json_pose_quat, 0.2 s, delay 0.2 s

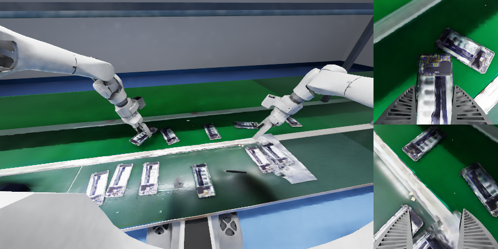R 366 -352 80, 20 32 -92, 85 -53 0, 100. L 367 289 69, 27 -14 -95, -47 -88 0, 73. Base. Camera -235 26 572, 81 2 -59, 2 -100 -1
{"right": {"position": [0.366, -0.352, 0.080], "rotation": [0.094, -0.859, -0.474, -0.171], "gripper": 0.100}, "left": {"position": [0.367, 0.289, 0.069], "rotation": [0.037, 0.958, -0.240, 0.152], "gripper": 0.073}, "base": [0.000, 0.000, 0.000]}

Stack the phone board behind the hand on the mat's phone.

{"right": {"gripper": 0.101}, "left": {"position": [0.344, 0.259, 0.073], "rotation": [0.059, 0.916, -0.370, 0.145], "gripper": 0.066}}
